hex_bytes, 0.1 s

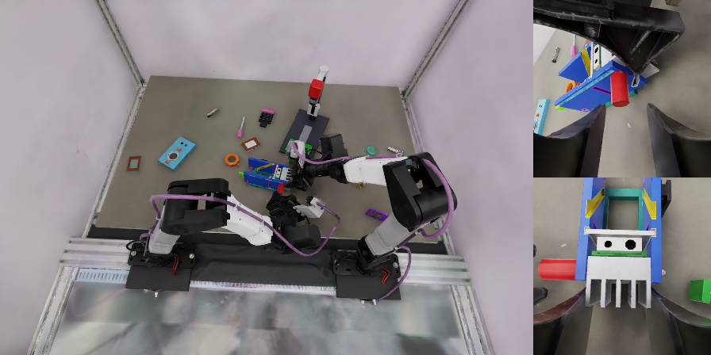R 91 820 456, -83 53 17, 22 4 97, 50. L 62 809 378, 14 23 96, 69 67 -26, 43. Camera 869, 1 87 49, 100 -2 0

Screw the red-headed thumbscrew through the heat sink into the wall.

7FA8017FF80080080099E8008008008097FA7FD811
